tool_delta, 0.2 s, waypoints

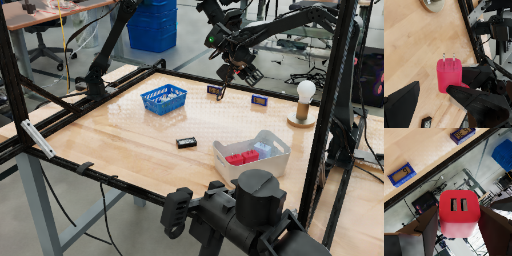R 157 449 1184, 11 55 83, -66 -58 47, 34. L 146 400 1237, 47 63 -62, 29 -77 -56, 79. Camera 647, 0 50 86, 100 0 0

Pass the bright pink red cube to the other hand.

R500500500500500500485 L498499502500500500501
